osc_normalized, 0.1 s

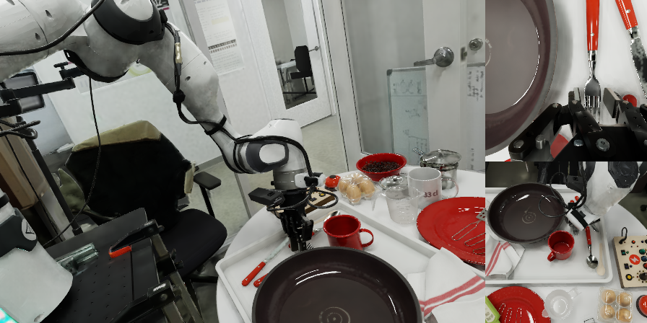R 517 90 34, -26 -22 -94, -3 98 -21, 37. Camera 240 -475 551, 31 88 -35, 87 -41 -27

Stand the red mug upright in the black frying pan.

[0.041, -0.005, 0.097, 0.009, -0.040, 0.000, 0.17]
